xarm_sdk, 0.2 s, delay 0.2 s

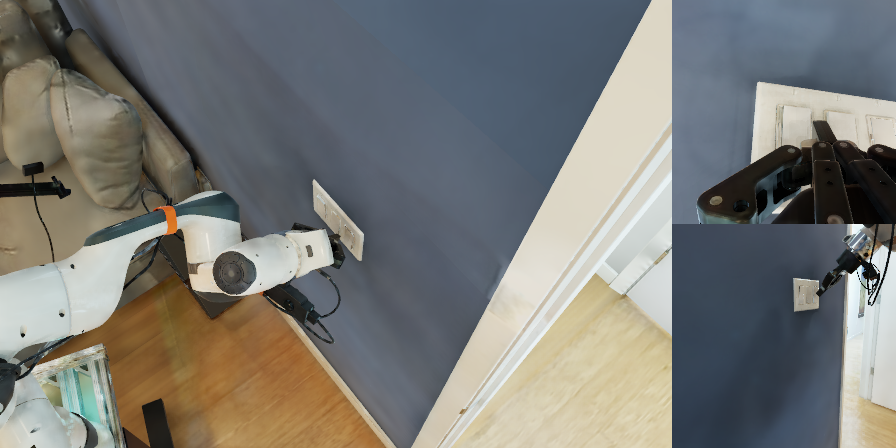R 659 115 404, 62 36 -70, -51 86 -1, 0. Camera 449 -453 1515, 18 47 -87, 94 -35 0
arm.set_servo_cartesian([659.2, 115.0, 403.6, -179.0, 45.6, -148.7])
arm.set_gripper_position(0)

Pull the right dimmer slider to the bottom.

arm.set_servo_cartesian([674.4, 93.6, 416.3, -180.1, 44.9, -148.4])
arm.set_gripper_position(3)
